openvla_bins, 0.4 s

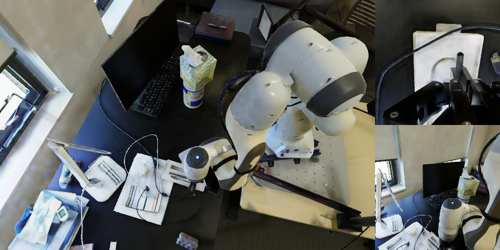R 34 249 963, 1 44 90, -28 87 -41, 8. Camera 1015, 0 -45 -89

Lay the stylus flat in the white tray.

128 128 127 128 128 129 67
